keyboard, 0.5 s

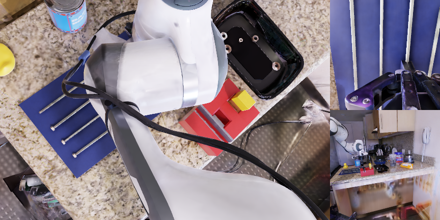R 88 691 185, 0 100 -1, -63 0 77, 3. Camera 708, 19 98 11, 98 -19 0

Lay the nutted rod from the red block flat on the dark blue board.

> w1 z22
